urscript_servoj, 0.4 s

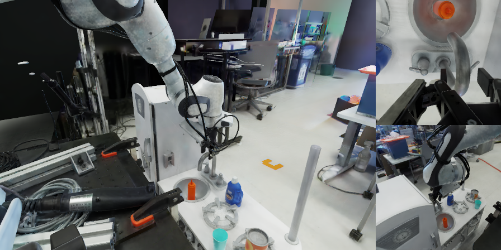R joints 25 74 -7 -76 34 155 -15, 668 228 162, 8 18 -98, -14 98 16, 46. Camera 222 -418 647, 44 80 -41, 88 -48 0
servoj([0.4296, 1.2898, -0.1283, -1.3339, 0.6014, 2.6968, -0.2661])
rq_move(122)

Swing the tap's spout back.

servoj([0.4195, 1.3172, -0.1202, -1.2902, 0.5933, 2.6877, -0.2328])
rq_move(121)
